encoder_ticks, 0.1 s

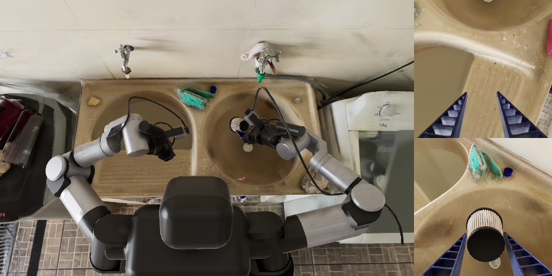R joints -50 -95 55 -118 -103 26 -109, 429 -203 103, 50 57 -66, 75 -66 0, 59. L joints -62 57 -33 -124 84 94 84, 325 86 121, 10 -34 -94, -94 -35 3, 49. Camera 57 -43 1128, 30 -1 -95, -1 -100 1
1477,972,2672,706,879,2342,807,59,1347,2693,1669,640,3008,3112,3008,49

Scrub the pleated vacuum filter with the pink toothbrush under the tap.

1542,991,2621,791,708,2329,596,40,1302,2639,1619,650,3004,3132,2977,49
